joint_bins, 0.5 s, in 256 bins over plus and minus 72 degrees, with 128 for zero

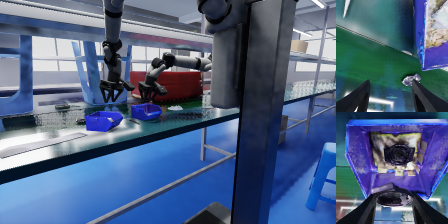R joints -30 7 -66 -101 -78 -23 -88, 367 161 92, 33 4 -94, -11 99 1, 42. L joints -71 61 -91 -88 -45 -22 -41, 403 341 105, 17 17 -97, -49 87 6, 50. Camera -455 676 237, 76 -61 -21, -62 -78 0

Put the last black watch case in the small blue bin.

127 127 125 133 126 130 132 91 147 113 145 158 140 170 117 199
